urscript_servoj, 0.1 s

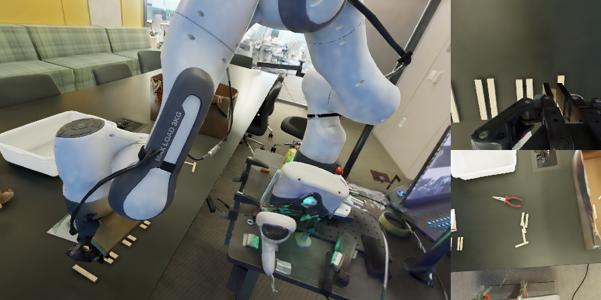R joints 51 45 -4 -111 5 157 47, 408 449 69, 0 3 -100, 5 100 3, 9. Camera 89 662 599, 25 -82 -51, -91 -38 16
servoj([0.8919, 0.7857, -0.0629, -1.9390, 0.0792, 2.7321, 0.8260])
rq_move(227)

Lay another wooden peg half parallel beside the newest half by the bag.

servoj([0.9377, 0.8814, -0.0768, -1.7854, 0.0521, 2.6450, 0.8488])
rq_move(254)
